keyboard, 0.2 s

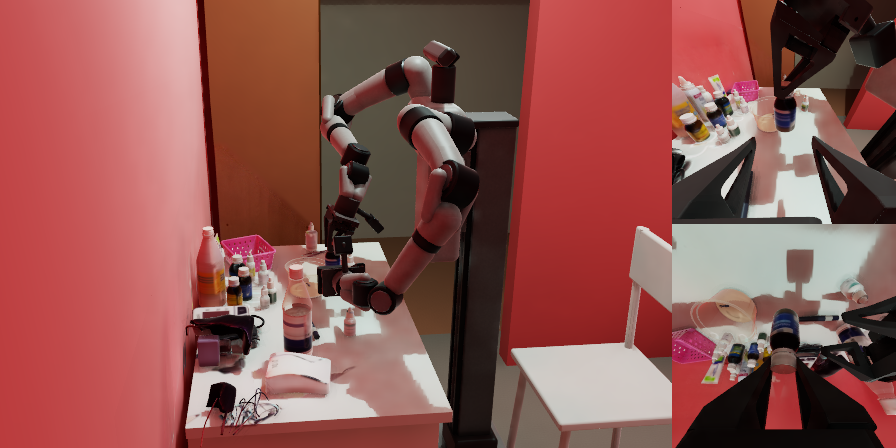R -15 679 1700, -38 92 -10, 23 -1 -97, 27. L 2 720 1626, -18 16 97, 98 0 19, 68. Camera 857, 0 34 94, 100 0 0

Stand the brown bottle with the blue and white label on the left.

R> d2 r3 x11 L> a2 w7 e1 x1
